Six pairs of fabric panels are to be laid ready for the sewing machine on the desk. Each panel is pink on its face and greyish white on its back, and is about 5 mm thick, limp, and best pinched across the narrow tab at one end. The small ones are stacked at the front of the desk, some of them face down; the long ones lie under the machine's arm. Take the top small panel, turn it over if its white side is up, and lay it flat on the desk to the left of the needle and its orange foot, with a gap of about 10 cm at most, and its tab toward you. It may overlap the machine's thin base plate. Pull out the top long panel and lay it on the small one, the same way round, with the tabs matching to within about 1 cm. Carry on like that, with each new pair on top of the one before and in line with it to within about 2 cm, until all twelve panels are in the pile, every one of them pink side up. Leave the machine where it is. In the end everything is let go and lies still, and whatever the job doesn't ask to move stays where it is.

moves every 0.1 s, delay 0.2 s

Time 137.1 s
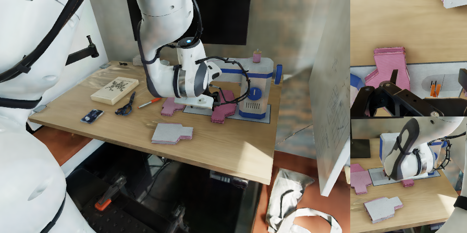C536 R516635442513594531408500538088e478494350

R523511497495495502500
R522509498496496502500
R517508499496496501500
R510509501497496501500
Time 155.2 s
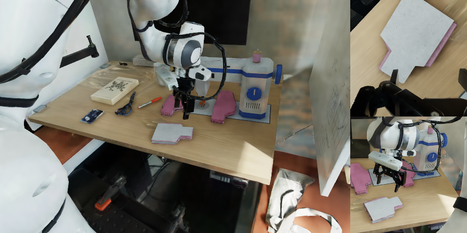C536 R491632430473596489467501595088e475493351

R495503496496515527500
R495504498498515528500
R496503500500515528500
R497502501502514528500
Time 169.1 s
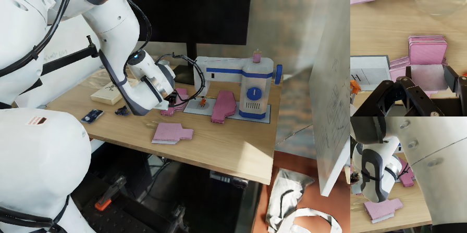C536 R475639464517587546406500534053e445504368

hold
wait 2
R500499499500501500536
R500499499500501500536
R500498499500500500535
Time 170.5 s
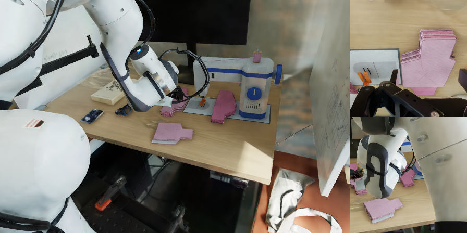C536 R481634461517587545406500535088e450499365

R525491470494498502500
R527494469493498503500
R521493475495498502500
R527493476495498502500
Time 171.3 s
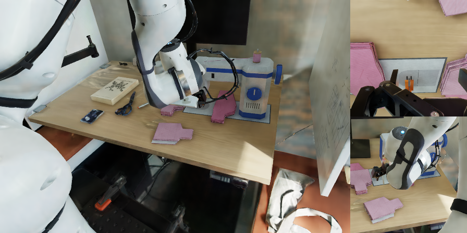C536 R503633447513592537406500535088e475494353

R531504490495499501500
R535508492495499502500
R528508495496499502500
R529510497497499502500
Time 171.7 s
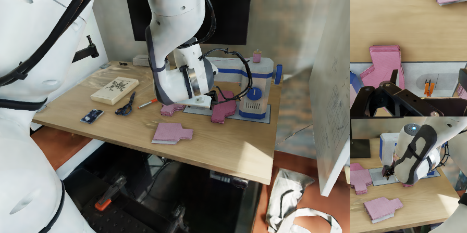C536 R515634442513594532406501535088e484495346

R526511499497499502500
R525511500497499502500
R522510501497499502500
R517508502497499502500
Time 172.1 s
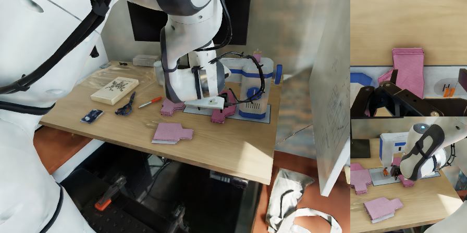C536 R524637439511595529406501534088e491499343

R511508504
R506509505
R503509506
R501509505
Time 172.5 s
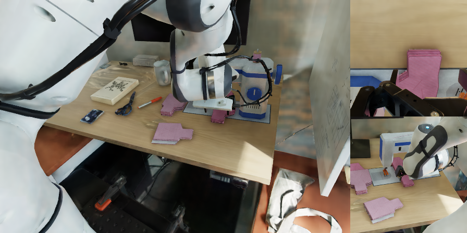C536 R529640439511596527406501534088e494503342

R501508505
R502507505
R502507505
R502504504
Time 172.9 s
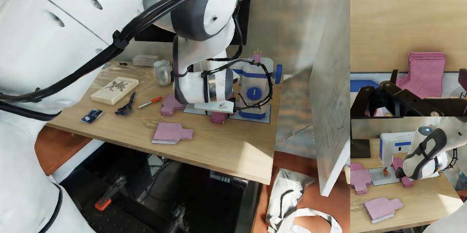C536 R530644440510596527406500534088e495506343

R501501504
R500499503
R500498503
R500497502
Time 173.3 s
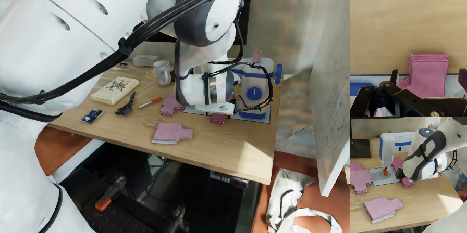C536 R530646440509596527406500534088e496508344

R500497502
R499498502
R498498502
R498499501
hold
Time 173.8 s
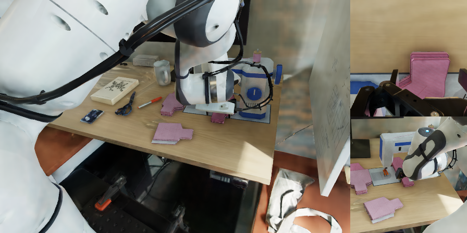C536 R531645441510596527406500533088e496508344

hold
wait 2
R500499499500500500494
R500499499500500500494
R500499499500500500487
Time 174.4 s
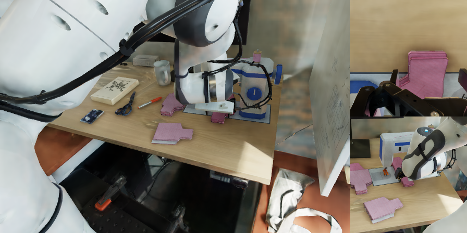C536 R530645441510596526406500533087e496508344

R500499499500500500492
R500499499500500500488
R500499499500500500494
R500499499500500500462
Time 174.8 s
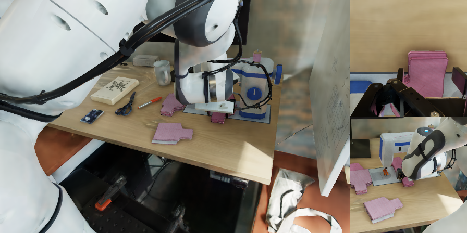C536 R530645441510596526406500533073e496508344

R500499498500500500467
R500499498500500500469
R500499498500500500480
R500499498500500500483
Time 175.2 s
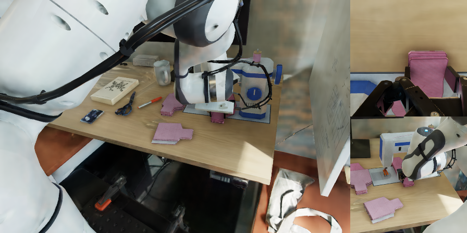C536 R530645441510596526406500533053e496508344

R499499498500500500483
R499499498500500500483
R499500498
R498493498
R498487497
R497470496
R496456494
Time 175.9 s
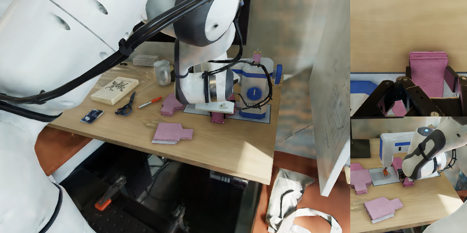C536 R530644441510596526406500533053e495506343

R496440491
R495429488
R494422485
R493420484
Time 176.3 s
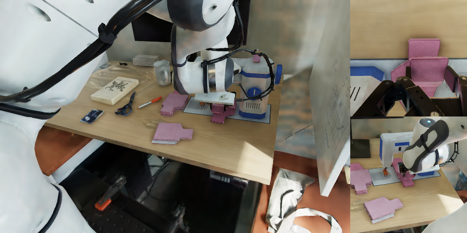C536 R530630441510596528406500534053e493498338

R492421483
R492423483
R493433484
R495441486
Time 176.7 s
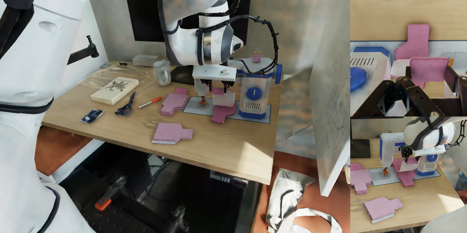C536 R529609439509596528406499534053e488485330

R497462489
R499480493
R500493496
hold
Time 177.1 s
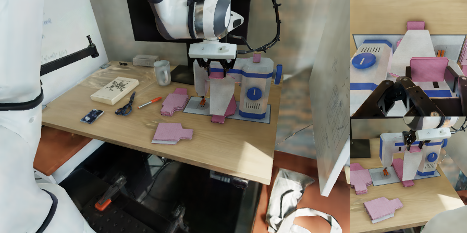C536 R528591435510596526406501533053e481475323

R502499501
R503497502
R502496503
R502497503
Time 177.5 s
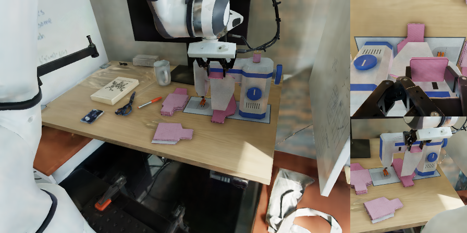C536 R527592434510596526406501533053e480474323

R502497503
R502498503
R502498503
R501499502
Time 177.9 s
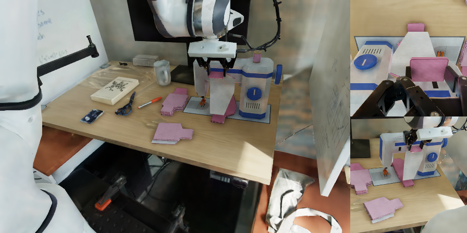C536 R528591434509596526406500533053e480474322

hold
hold
hold
hold
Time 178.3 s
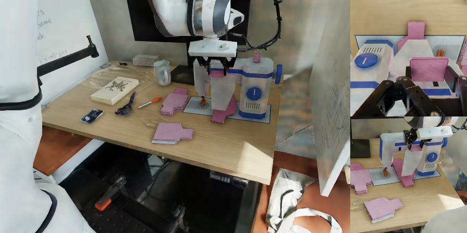C536 R528591435510596526406500533053e480474322

hold
hold
hold
hold
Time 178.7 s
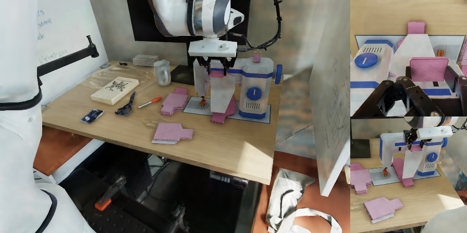C536 R528591435510596526406500533053e480474322

hold
hold
hold
hold
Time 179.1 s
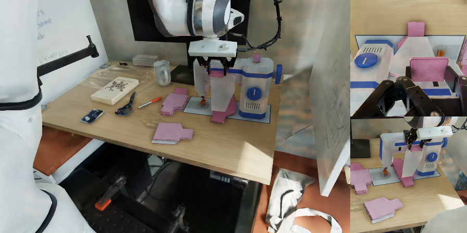C536 R528591435510596526406500533053e480474322

hold
hold
hold
hold
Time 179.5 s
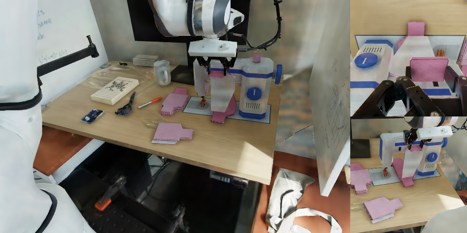C536 R528591435510596526406500533053e480474322

hold
hold
hold
hold
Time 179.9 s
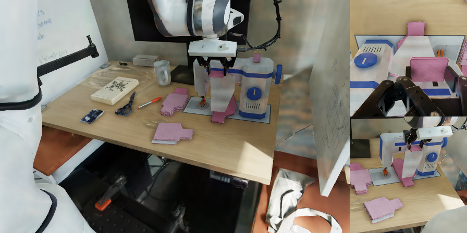C536 R528591435510596526406500533053e480474323

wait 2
R486500506
R472500511
R469499511501501500490
R462499512
R460498509502503499490
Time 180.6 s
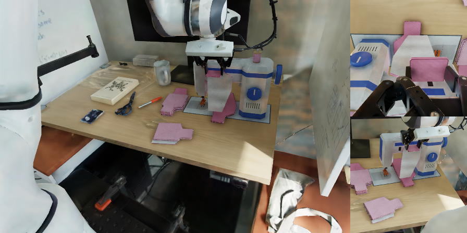C536 R524591437509596527405500532053e479474324

R458497508501504498490
R467496503501504497490
R468495502500503496490
R467495502501503496490
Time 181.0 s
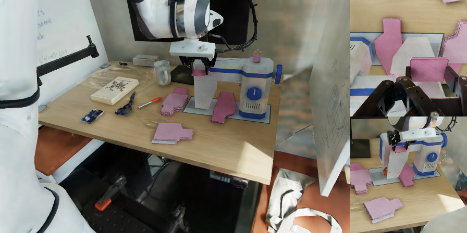C536 R509592444506596529405497532053e476474327

R463495504501503496490
R471496501501503496490
R469496502501503496490
R468495504501504496490
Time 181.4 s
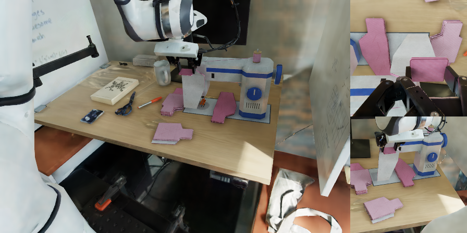C536 R497592447507595530405497532053e472472329

R464495506501504496490
R471495504501503496490
R473496510502503496490
R477496516503503496490
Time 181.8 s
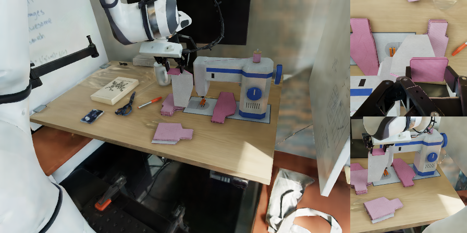C536 R486591451508595530405498532053e468472332

R476497523504503496490
R482497521503503497490
R491499530504503497490
R501501538505503497490
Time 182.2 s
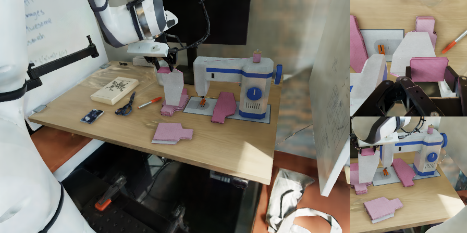C536 R477590456511594532406499533053e464473335

R507503547506502497490
R507505540505502498490
R511507542505502498490
R516506544505502498490
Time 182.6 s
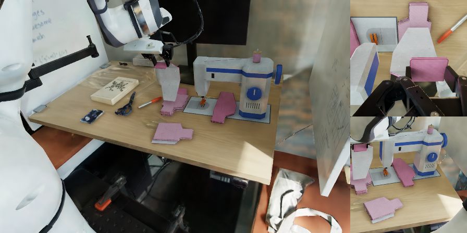C536 R476590465513592536406500533053e464475339

R520505548506502498490
R517504541505502498490
R518506542505502498490
R518507544505502497490
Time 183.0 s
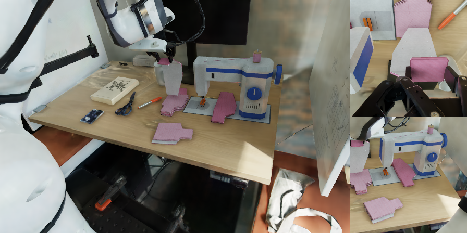C536 R479590476514591540406500534053e466482346

R520507549506502497490
R517507541505501497490
R518509543505501497490
R520510545505501497490
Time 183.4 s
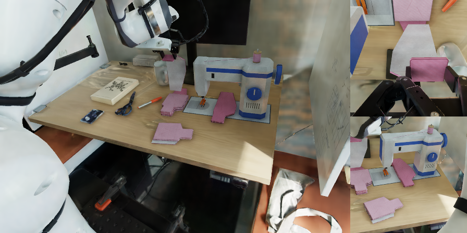C536 R483592487515588544406499534053e468489352

R522511549505501496490
R518509538504500496490
R508514512500500498490
R499517488496500499490
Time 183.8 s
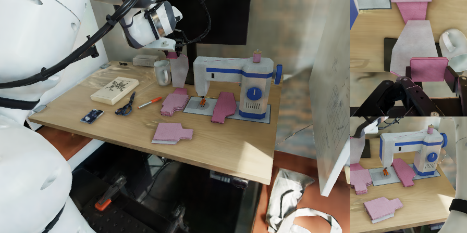C536 R487594499516586548406498535053e469497358

R495515475495500499490
R492517465493500500490
R490519457492501500490
R491518453492501500490
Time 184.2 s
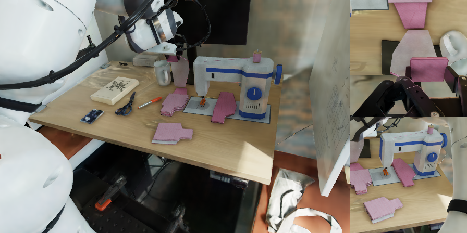C536 R486599499515587547406498534053e469501361

R491521451492502501490
R491523451492502501490
R491524453492503502490
R491527455493503502490
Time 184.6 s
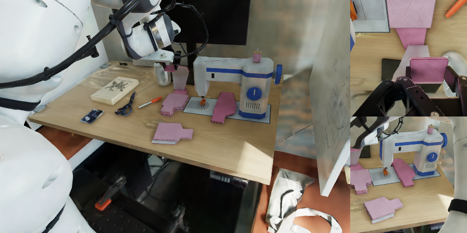C536 R482608488513591539406500533053e469499359

R491529457494503502490
R492529460494502502490
R493530463495502501490
R493532466496502501490
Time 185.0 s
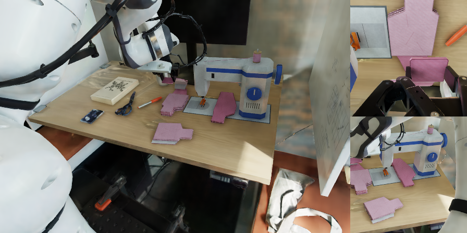C536 R478619477511594532406500533053e469498358

R493533470497503501490
R493533475498502501490
R493531480
R495527484
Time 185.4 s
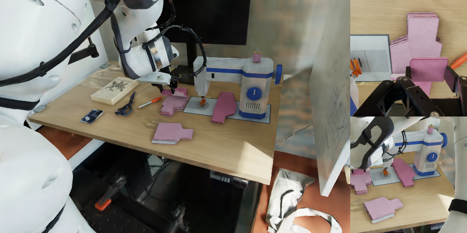C536 R477628469510596527406500534053e469498359

R496522487
R498514491
R498511493
R499509494
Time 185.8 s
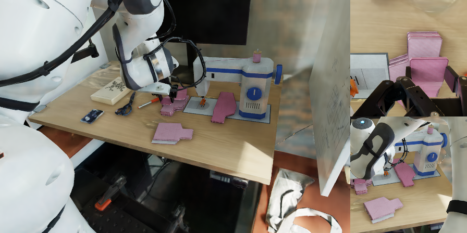C536 R475637465509596526406500533053e469501360

R499509494
R498510493
R498510493
R498510493
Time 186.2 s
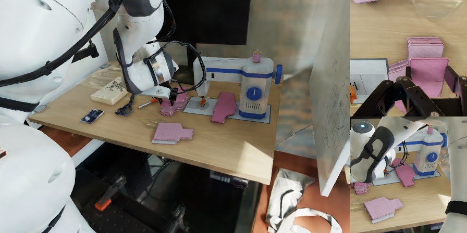C536 R475639464509596526406500534053e468502361

R498509494
R499506495
R499504496
R499502496
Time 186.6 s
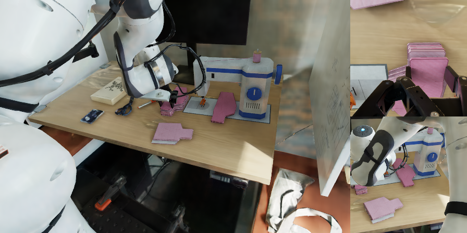C536 R474641463509596526406500534053e468503362

R500501497
R500501497
R500501497
R499501497
